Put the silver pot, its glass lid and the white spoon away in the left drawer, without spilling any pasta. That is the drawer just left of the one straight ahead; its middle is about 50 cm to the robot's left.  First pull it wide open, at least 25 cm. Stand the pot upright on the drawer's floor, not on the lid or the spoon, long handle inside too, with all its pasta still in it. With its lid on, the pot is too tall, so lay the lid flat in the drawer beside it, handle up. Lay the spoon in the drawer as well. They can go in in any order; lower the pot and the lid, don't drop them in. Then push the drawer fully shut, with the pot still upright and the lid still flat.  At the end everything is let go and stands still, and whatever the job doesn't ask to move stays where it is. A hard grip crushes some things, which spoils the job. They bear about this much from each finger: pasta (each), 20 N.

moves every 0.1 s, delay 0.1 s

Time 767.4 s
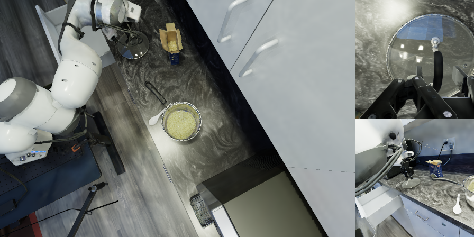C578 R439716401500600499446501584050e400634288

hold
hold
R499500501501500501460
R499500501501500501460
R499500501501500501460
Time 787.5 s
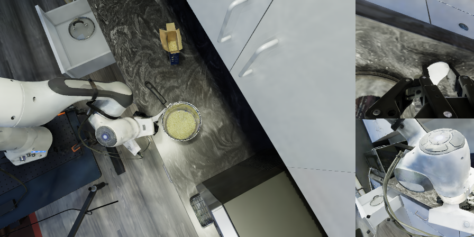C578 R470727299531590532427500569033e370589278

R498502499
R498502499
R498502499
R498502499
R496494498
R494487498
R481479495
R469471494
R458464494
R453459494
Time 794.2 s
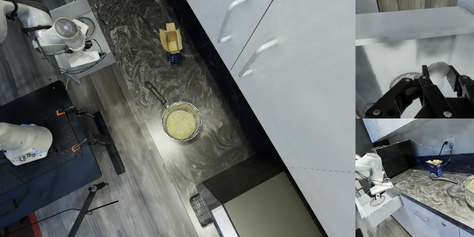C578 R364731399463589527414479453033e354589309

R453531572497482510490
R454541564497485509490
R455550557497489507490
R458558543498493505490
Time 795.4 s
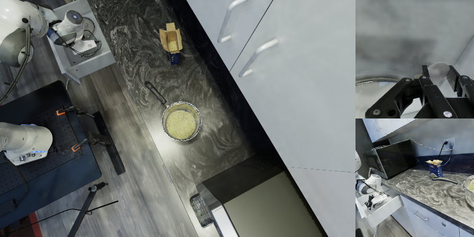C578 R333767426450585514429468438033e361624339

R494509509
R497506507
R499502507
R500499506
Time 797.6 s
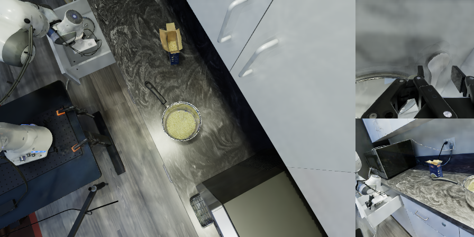C578 R336765430452586517427471438046e361623338

R540422471498498502500
R543420458496503502493
R543424447495508502493
R545435435494516501495
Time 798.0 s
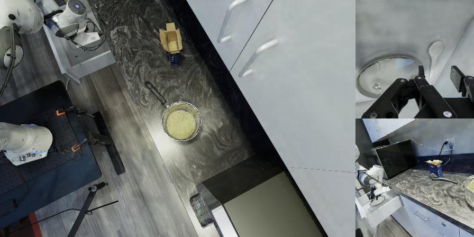C578 R350745425452586518425470441039e362610328

R545443426493522502500
R540450419493525503500
R536454416492526504500
R534455416492526504500
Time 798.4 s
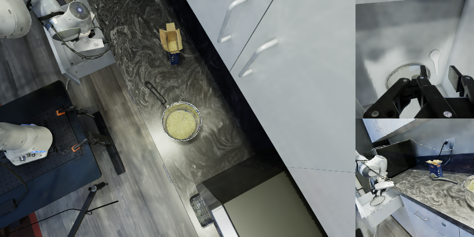C578 R368731407457587524413467463039e360595313

R534455418493527503500
R535455419493527503500
R534455421494527503500
R535456422494528503500
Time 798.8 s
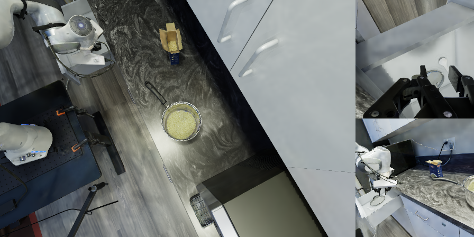C578 R383721386464589528407465491039e352584300

R535457425494528503500
R536460427495528503500
R538463429495528504500
R540467430495526504500
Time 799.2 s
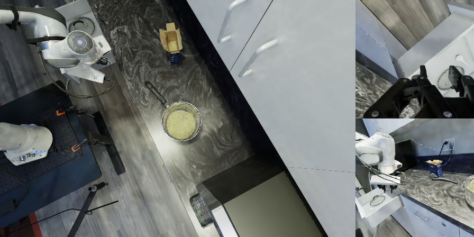C578 R399710365473590533409464522039e343578289

R543470431494525503500
R546474433495523503500
R547477436495521503500
R550479439496520504500
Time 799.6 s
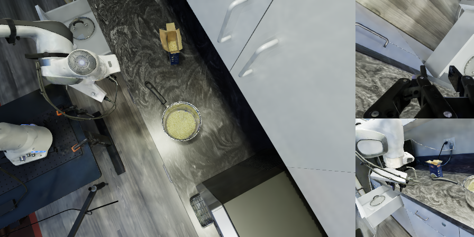C578 R417703345481592534418466547039e339576283

R554481442496519504500
R558484444496519504500
R561487446496519504500
R563491448496519505500
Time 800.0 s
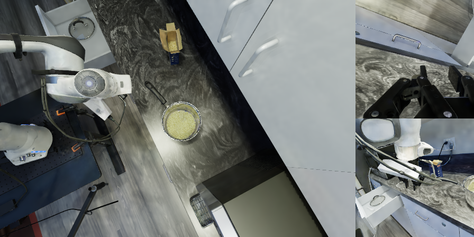C578 R435697326489594533431469565039e342577279

R564493449497519505500
R566494449497519505500
R567494449497519505500
R567494448497519505500
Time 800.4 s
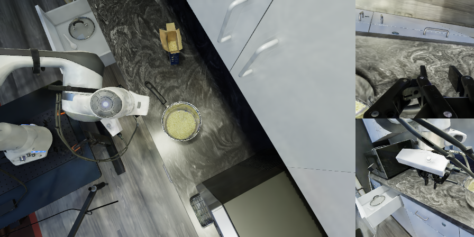C578 R456694309496595530447472580039e351579278

R568494449497518505500
R568497448497518505500
R569500448497519505500
R569507448497519505500
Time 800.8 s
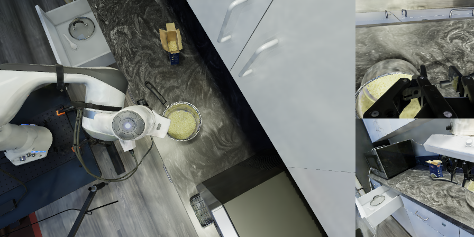C578 R476692293502596526465476591039e363585276

R569512449497519505500
R562517455497516505500
R556519460498514505500
R543517471499510505500
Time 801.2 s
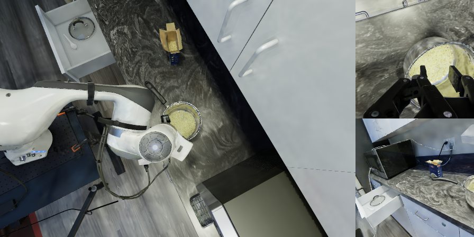C578 R495694278506597522484480597039e376594275

R532514478500508504500
R519508487500504504500
R509504494501502504500
R502501498501500504500
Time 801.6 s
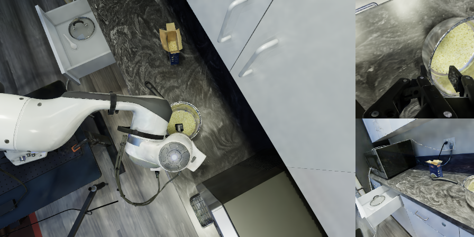C578 R503698272506598520492481598039e383601274

R499500499502499503500
R497500498502499503500
R496501498502499503500
R497502498502499502500
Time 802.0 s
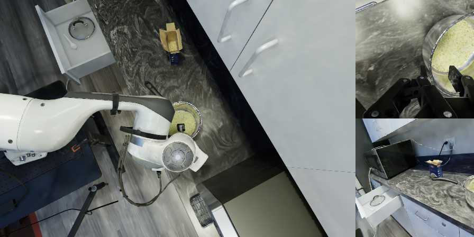C578 R503697272505598520492481598039e385602273

R499502499
R500501501
R500500503
R500500503
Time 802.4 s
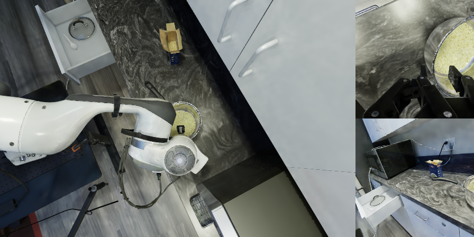C578 R503698271503598520492480598039e385603273

R500499503
hold
hold
hold
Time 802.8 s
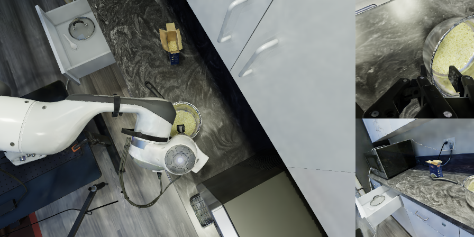C578 R503698272503598521491479597039e385603273

hold
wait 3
R500509503
R500518505
R500528507
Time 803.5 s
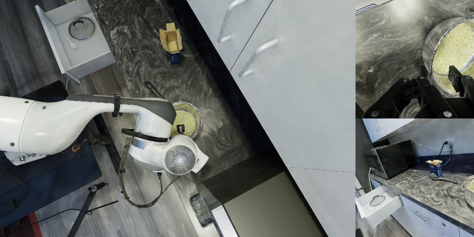C578 R503699273503598521491479597039e386604273

R501537507
R503537506
R503534505
R503522503
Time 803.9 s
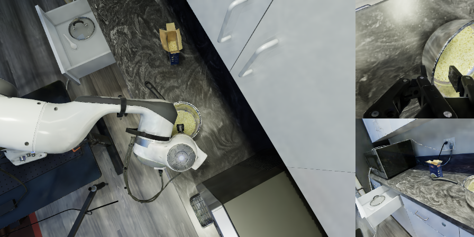C578 R503708275501598522491478597039e388606273

R503512502
R502505501
R502502500
R502501500
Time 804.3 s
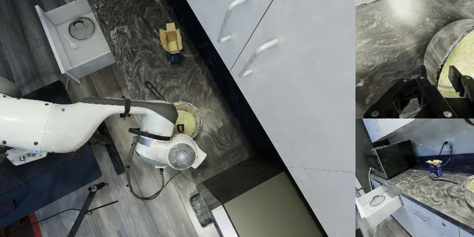C578 R503711275501598522491478597039e389607273

R502502500
R500502501
R499502501
R498501501
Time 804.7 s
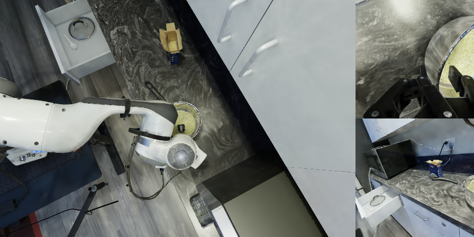C578 R504712275503598522491479597039e389607273

R498499501
R498498500
R498497499
R498497498
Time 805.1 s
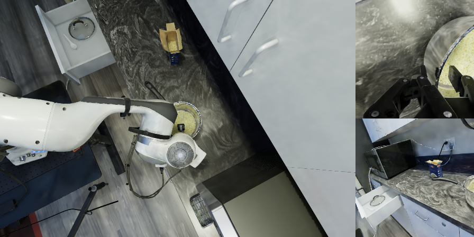C578 R504712276504598522491479597039e388607274

R499498498
hold
hold
hold
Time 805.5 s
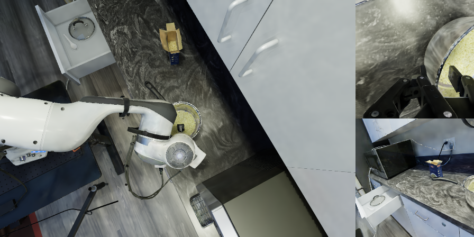C578 R503711275504598521491479597039e388607274

hold
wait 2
R500500500500500501460
R500500500500500501460
R500500500500500501464
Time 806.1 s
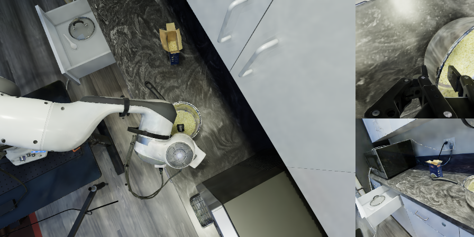C578 R503711275504598521491479597026e388607274

R500500500500500501474
R500500500500500501483
R500500502500500501492
R500500501500500501493
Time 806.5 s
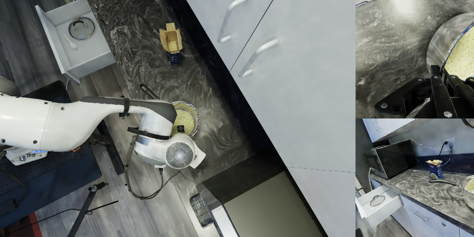C578 R503711275504598521491479597007e388607274

R500500501500500501493
R500500501500500501493
hold
hold
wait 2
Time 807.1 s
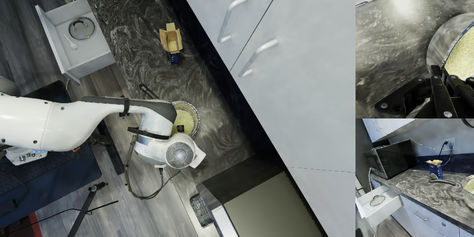C578 R503711275503598521491479597007e388607274

R499492503
R497484505
R488475512
R479466518
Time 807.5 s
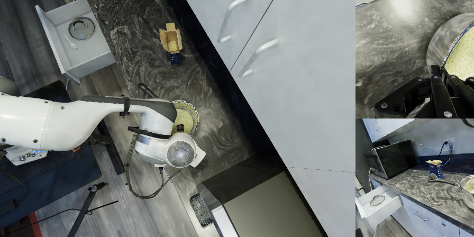C578 R502711277501598522491479597007e387606275

R462465528499499498493
R445468536
R431474541499498498493
R424479543499498497493
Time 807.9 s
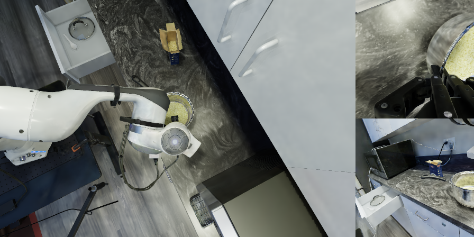C578 R493706287499598522488478597007e381599278

R420482544499498496493
R419483544500498495493
R419483543500498495493
R420482543500498495493
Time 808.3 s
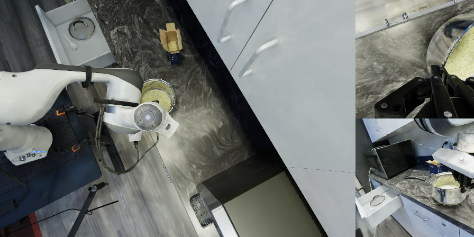C578 R472705303497598522485478596007e367588281

R422481542499498494493
R424481541499498494493
R425482541499498493493
R426482541500498493493
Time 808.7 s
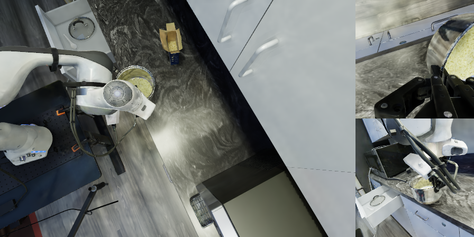C578 R450704318495598522481478596007e353580282

R427483540500498493493
R429483540500498493493
R431483540500498493493
R432484541501498493493
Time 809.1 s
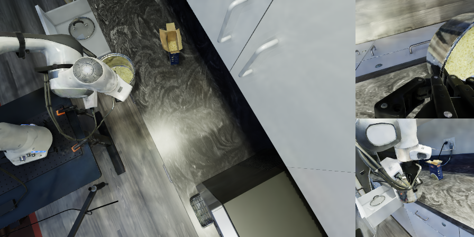C578 R428703333493598520476479595007e339576281

R435487543501499492493
R438490546502499492493
R442495549503500493493
R446499552503500493493
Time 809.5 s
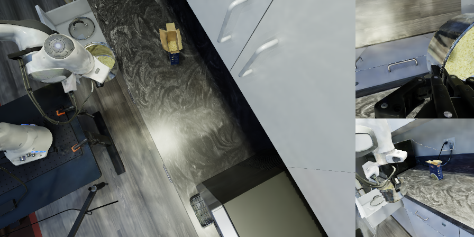C578 R407703348493598518472480594007e330575281

R452504555503500493493
R457508558503500494493
R462513561504501494493
R466518564504501495493
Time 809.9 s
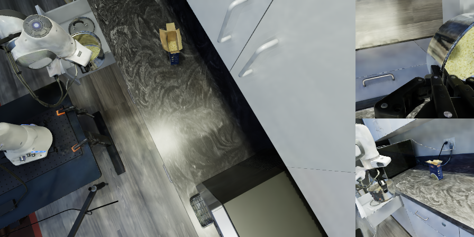C578 R390707365494598517469482593007e328575285

R469521567504501496493
R471522570504500496493
R474523572504499496493
R475525573505499496493
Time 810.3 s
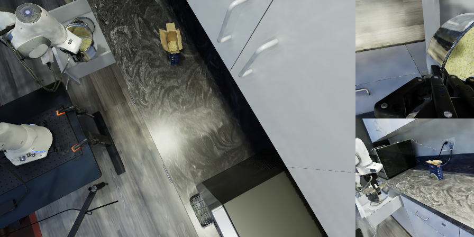C578 R377715382495598517467482593007e335578294

R480531564505500497493
R485536555506500497493
R493542541506501497493
R500546531505501497493
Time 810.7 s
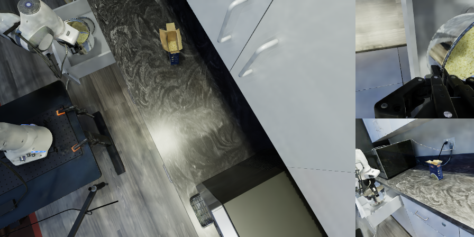C578 R368728396495598517466483592007e345584306

R504547523505501497493
R506545520506501497493
R506536519506500496493
R505527518507500496493
